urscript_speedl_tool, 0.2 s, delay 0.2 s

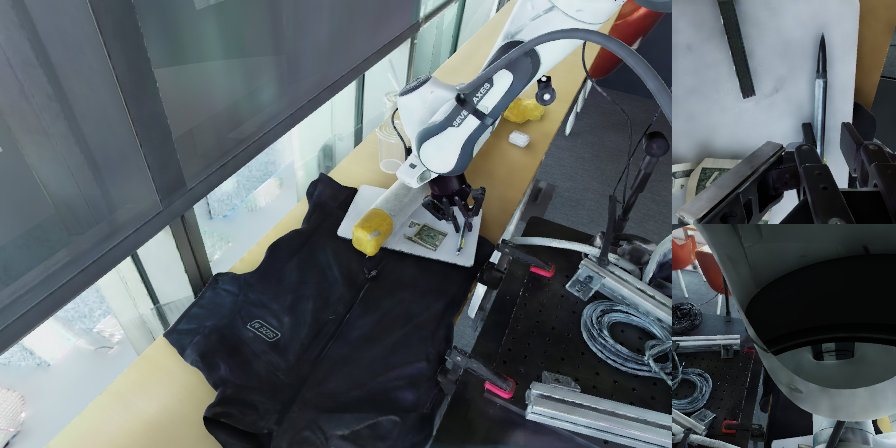R 280 707 727, 41 90 -14, 85 -43 -29, 25. Camera 747, 0 69 72, 100 0 0

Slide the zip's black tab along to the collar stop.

speedl(in_tool([-0.027, -0.006, -0.105, 0.00, 0.00, 0.00]), a=5)
rq_move(185)
